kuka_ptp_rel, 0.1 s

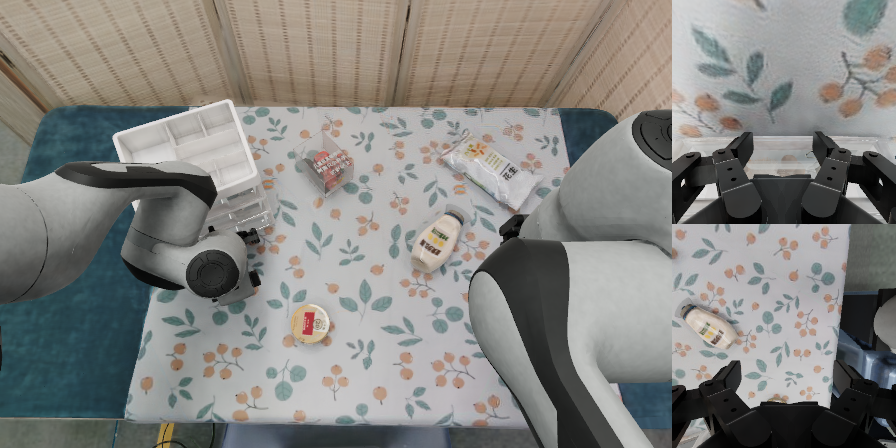R joints -1 -40 -1 -154 0 112 45, 323 -257 306, -3 1 -100, -100 2 3, 85. L joints 20 28 -23 -133 117 158 4, 530 196 18, 50 18 -85, -33 94 0, 58. Camera 180 -33 863, 41 0 -91, -4 -100 -1

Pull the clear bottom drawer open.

L: PTP_REL {A1 -0.23, A2 -0.86, A3 -0.28, A4 -1.26, A5 0.36, A6 -0.23, A7 -1.05}
L: GRIP(65.8)
